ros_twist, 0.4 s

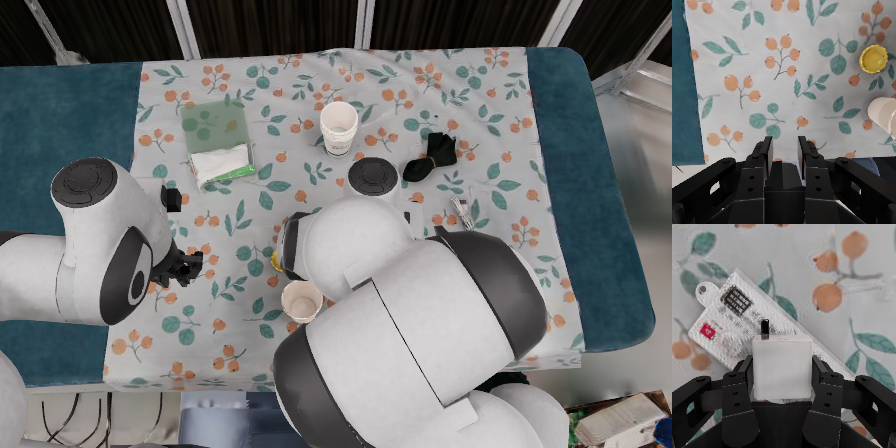R 402 -131 28, 0 -5 -100, -100 7 0, 46. L 307 191 188, -2 -5 -100, 3 -100 5, 24. Camera 30 -48 1080, 38 -2 -92, -1 -100 2

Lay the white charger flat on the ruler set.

right_twist: {linear: {x: 0.001, y: 0.000, z: 0.000}, angular: {x: 0.00, y: 0.00, z: 0.00}}
right_gripper: {position: 0.012}
left_twist: {linear: {x: 0.000, y: 0.000, z: -0.001}, angular: {x: 0.00, y: 0.00, z: 0.00}}
left_gripper: {position: 0.023}
